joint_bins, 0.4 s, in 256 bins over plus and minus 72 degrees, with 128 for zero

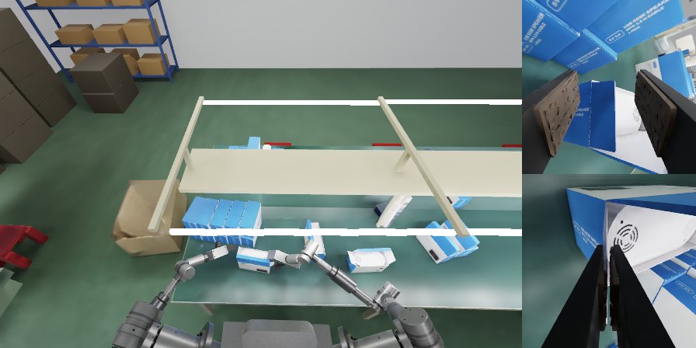R joints 130 -93 -119 -92 35 76 -110, 404 -6 128, 30 44 -84, 13 86 50, 1. L joints 91 95 -76 -108 -46 42 -28, 450 220 168, 53 -69 -49, -11 -64 77, 40. Camera -63 32 1364, 66 2 -75, 2 -100 -1

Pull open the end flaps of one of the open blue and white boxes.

128 128 128 128 128 128 128 0 129 134 132 131 135 124 127 131
